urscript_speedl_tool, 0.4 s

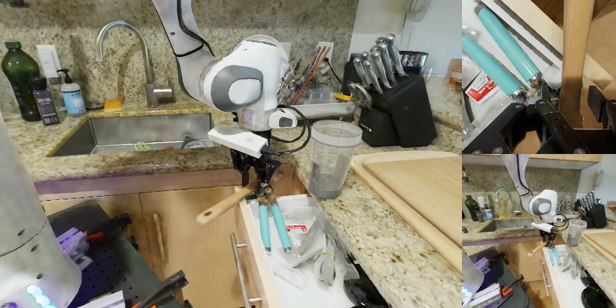R 59 386 565, 0 100 0, -76 -1 66, 46. Camera 359, 0 46 89, 100 -1 0

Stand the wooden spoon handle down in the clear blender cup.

speedl(in_tool([0.000, 0.000, -0.001, 0.00, 0.00, 0.00]), a=5)
rq_move(133)
